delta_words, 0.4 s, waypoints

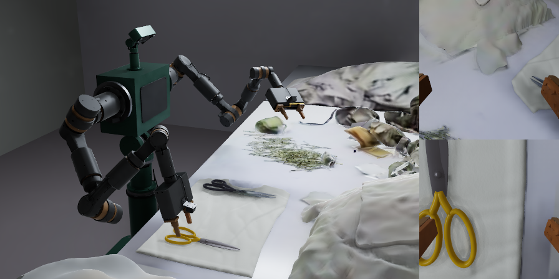R -79 718 1206, 24 97 -10, -37 0 -93, 72. L 350 553 1796, 29 49 -82, -92 -8 -38, 72. Camera 815, 0 34 94, 100 0 0

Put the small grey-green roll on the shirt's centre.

R right 1 down 1 away 2 tipaway 0 open 1 L right 117 down 97 away 51 tipaway 4 cw 1 tipleft 1 open 1
